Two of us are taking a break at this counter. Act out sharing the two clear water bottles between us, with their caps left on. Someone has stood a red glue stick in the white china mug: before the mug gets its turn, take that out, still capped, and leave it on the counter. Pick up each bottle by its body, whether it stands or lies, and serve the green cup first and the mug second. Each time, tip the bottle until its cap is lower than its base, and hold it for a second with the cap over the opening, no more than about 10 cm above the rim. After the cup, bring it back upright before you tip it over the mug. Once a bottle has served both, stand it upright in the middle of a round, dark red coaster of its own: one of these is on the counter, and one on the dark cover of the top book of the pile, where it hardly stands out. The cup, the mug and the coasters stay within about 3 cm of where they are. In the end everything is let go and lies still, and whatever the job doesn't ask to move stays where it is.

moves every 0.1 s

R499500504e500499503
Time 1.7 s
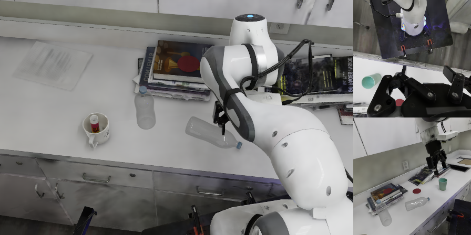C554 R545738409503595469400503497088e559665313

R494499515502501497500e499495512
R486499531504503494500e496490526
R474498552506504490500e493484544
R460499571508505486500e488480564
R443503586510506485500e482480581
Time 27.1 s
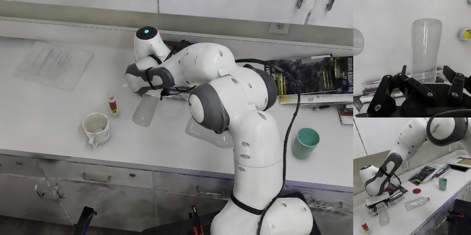C554 R476808496499600503406498533088e534687403

R493544499495501499500
R494535501497501499500
R496526502498501499500
R497520502
R497516502498501498500
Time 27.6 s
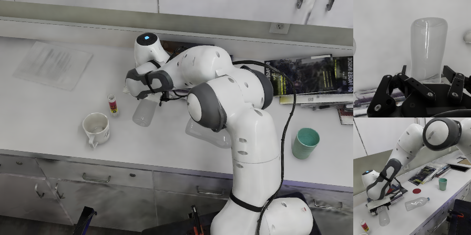C554 R475814495498600501406498533088e533691406

R498515502498502498500
R498515502498502498460
R498515501498501498460
R499512500498501498460
R501506500499501497460
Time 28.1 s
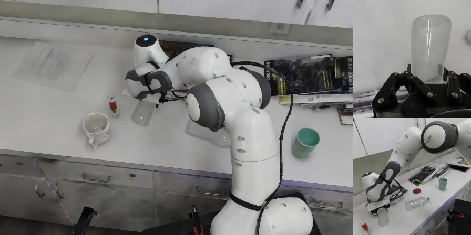C554 R474817496498600499406499534067e532693408

R502503500500501498460
R502503500500501498460
R502503500500500499460
R502503500
R502503500
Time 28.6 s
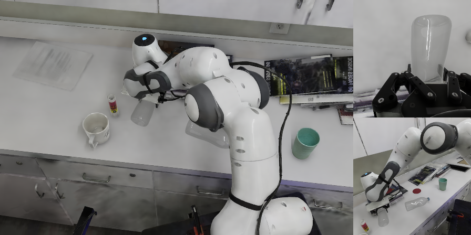C554 R474817496500600499406500534067e532693408

R502503500
R502503500
R501496498
R501490496
R499480491
R497469486
R495460479
R494453472
R498460474
R503470477
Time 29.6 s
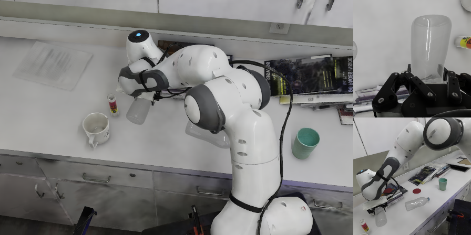C554 R470810493500600500406500533067e531689405

R506479481
R507486485
R507487486
R506488488
R504490491
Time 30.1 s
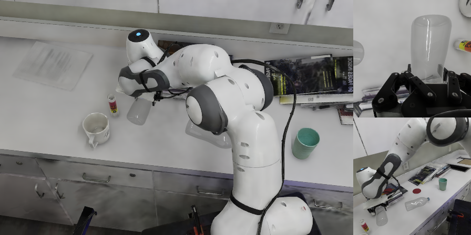C554 R472806490501600499406501534067e532686402

R502493494
R500497496
hold
R498503501
R498503503
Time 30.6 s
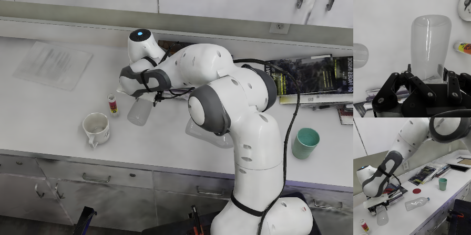C554 R473805488500600499406501535067e533684400

R498502504
R498502504
R498502504
R497502504
R497502504
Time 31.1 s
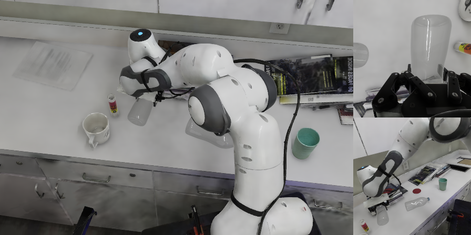C554 R473805488500600499406501534067e533684400

R497502504
R508499498500502497490
R518495492499504494490
R531491484498507490490
R543486478498509486490
R550481473499509483490
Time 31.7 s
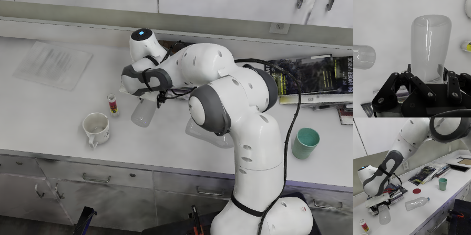C554 R478805485505600495408507538067e534683399

R554478471499509482490
R554477468500509481490
R555477468500509481490
R555478468500509481490
R555479469500509481490
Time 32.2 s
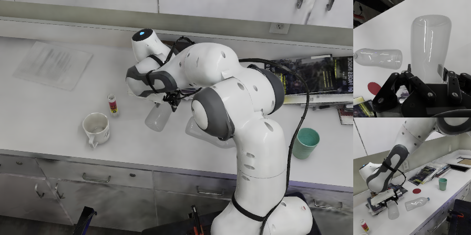C554 R494800477522597489415524546067e535677393

R556479469500509481490
R556479470501509481490
R555479470501509481490
R555478470501509481490
R554478470501509482490
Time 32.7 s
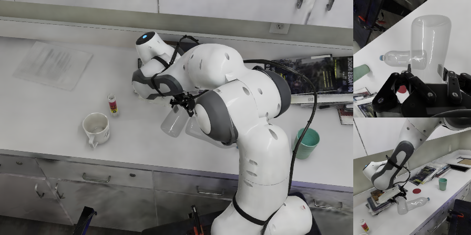C554 R510795467537591482426541553067e537673388

R554478471501508482490
R554478471501508482490
R554478471501508481490
R554478472501508481490
R554478472501508481490
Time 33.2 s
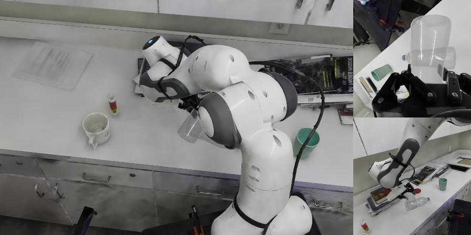C554 R527791458550582474440555558067e538670384

R553479472501508482490
R553479473501508482490
R553479473501507482490
R553479473501507482490
R553479473501507482490
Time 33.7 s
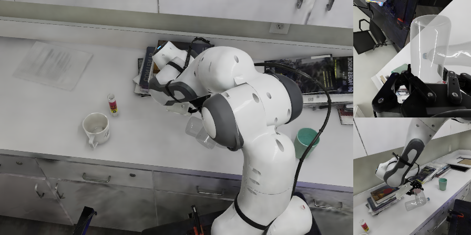C554 R543787449561571465456567561067e540669382

R553479473501507482490
R554480474501507482490
R554480474501507482490
R554481474501507482490
R554481474501507482490
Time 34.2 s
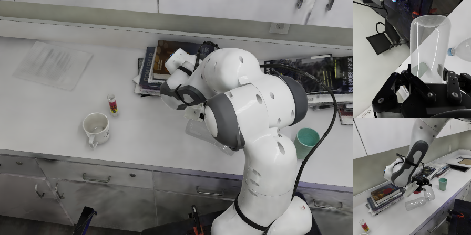C554 R560783441568558456475575561067e542668381

R554482475501507482490
R554482475501507482490
R553482475500507482490
R553483476500506482490
R553484477500506482490
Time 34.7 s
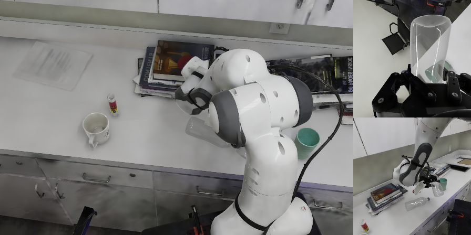C554 R577780432572544447495580560067e544668382

R553486477500506482490
R552487478500506482490
R552489478499506481490
R539490485500504485490
R536491487500503486490
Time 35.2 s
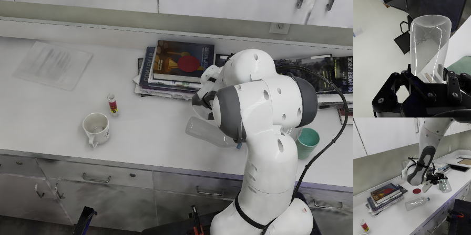C554 R593778424573532439513581557067e547669384

R533491488500503486490
R533490488500502487490
R526491491500501489490
R524491493500501490490
R522490494500500490490
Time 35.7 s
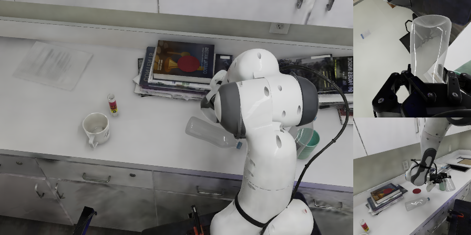C554 R600778420572524435522580555067e548670387

R521490494500500490490
R520490495500500491490
R519491495500500491490
R518491496501500492490
R518491496501499492490
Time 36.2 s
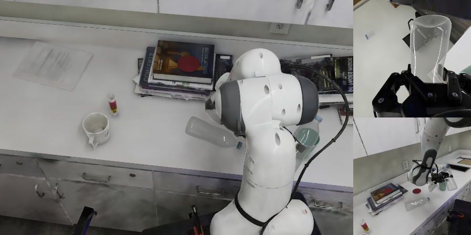C554 R604778418571521433527580554067e549671388

R518491497501499492490
R515491498500499492490
R513491498486495506490
R510491499472491520490
R509491501461488531490
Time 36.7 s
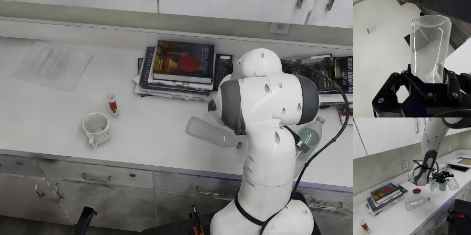C554 R606778417571518432516590541067e550672389

R509490501456487536490
R508490502454486538490
R508490502453486540490
R508489502467489527490
R508489502481493514490
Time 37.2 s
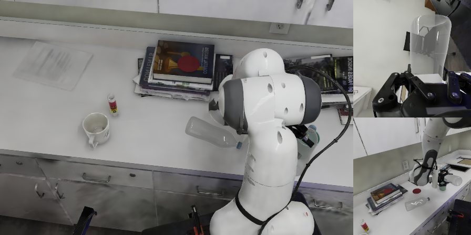C554 R606778417571518432467594490067e551672389

R508488502492495504490
R508488503496496500490
R507488503498497498490
R507488503499497497490
R506490502500498497490
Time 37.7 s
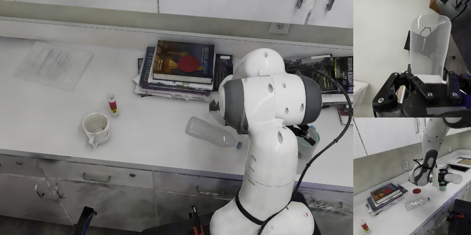C554 R608777417573516433465592484067e551672389

R504493501
R502495500
R501498499
R500499499
hold
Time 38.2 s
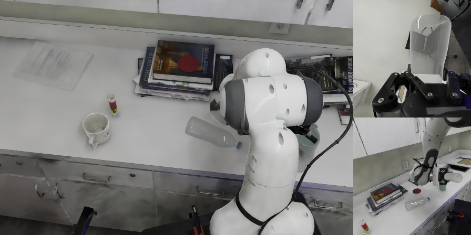C554 R608775418573515434466593484067e551671389

R499501498
R499501498
R500501498
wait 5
R500501500514503489490
R500501500526505477490
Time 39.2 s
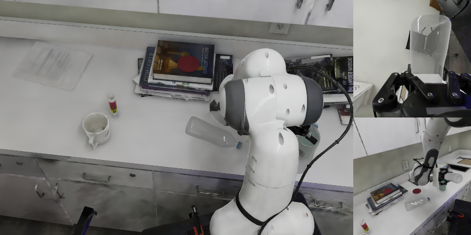C554 R608775417573515434471595491067e551671388

R500501500536507468490
R500501500540508464490
R500501501542509462490
R500501501543509462490
R491499506534503471490
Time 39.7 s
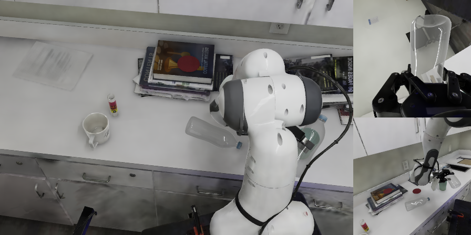C554 R609775417573515433517590540067e550671388

R482497511524497480490
R471493517518491486490
R463490521517487488490
R458487523517484489490
R457486522517484489490
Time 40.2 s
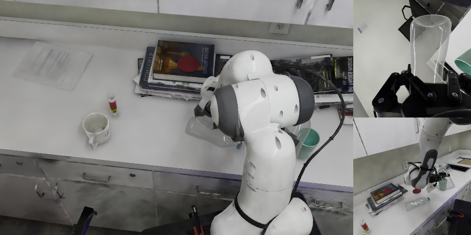C554 R598773424583517447527572564067e545670385

R457486521517484490490
R458486521517484490490
R459487521517484491490
R459488520518485492490
R458490520518485494490
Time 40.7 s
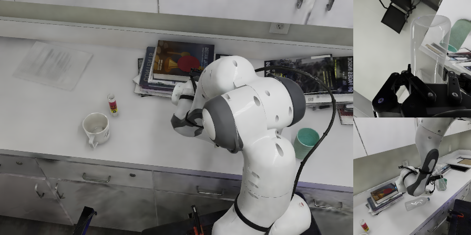C554 R582768433594516469519551584067e540667379

R457491520518485494490
R457491520518485495490
R456492519518484496490
R455493519519484497490
R455494518519484498490
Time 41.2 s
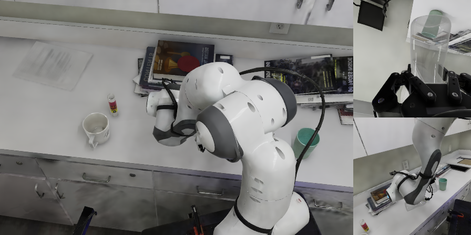C554 R565765441598516492503527596067e536666375

R454496518519485499490
R454498518518485500490
R454499518517484501490
R453501518516484502490
R451503518510483503490
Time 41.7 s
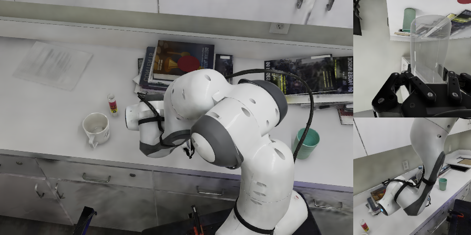C554 R548762447598514516483503599067e532666372

R450505519505482503490
R449508519501481502490
R449509519499481502490
R448511518498481502490
R448513518497481501490
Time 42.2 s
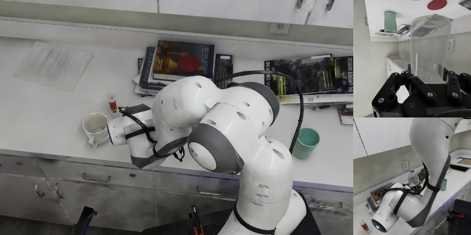C554 R531761453591514539461498592067e529666370

R448514518497481500490
R447516517496481500490
R447518516491481496490
R447519516486480493490
R447519516483480489490
